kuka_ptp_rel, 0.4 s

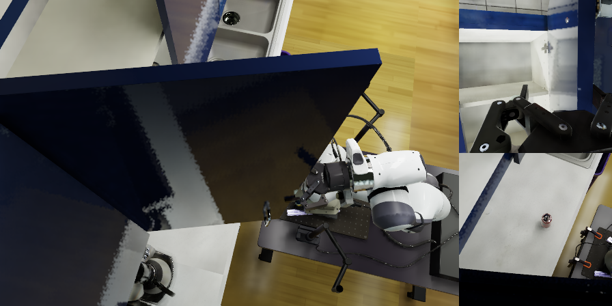R joints -10 -82 19 -126 34 127 -8, 203 236 826, 93 31 -19, -31 95 2, 88. Camera 271 525 1711, 9 -36 -93, -97 -24 0

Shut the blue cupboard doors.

PTP_REL {A1 -1.07, A2 8.15, A3 -7.76, A4 1.03, A5 -4.91, A6 -0.40, A7 -6.41}
